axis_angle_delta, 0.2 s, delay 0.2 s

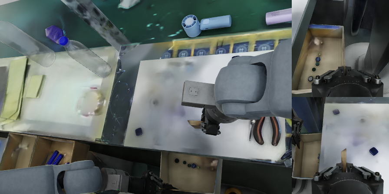R 309 -7 56, 0 47 -88, 100 1 0, 11. L 126 90 -62, 4 -53 -85, -100 -8 0, 3. Camera 148 -204 718, 30 48 -82, 17 -88 -45

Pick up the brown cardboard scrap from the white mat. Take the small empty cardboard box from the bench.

right position: 0.3 -0.1 -1.5; rotation: -0.26 -0.63 -0.73 0.2; gripper: 0.0
left position: -1.6 1.8 -0.3; rotation: -0.45 -0.86 0.23 0.2; gripper: 0.0
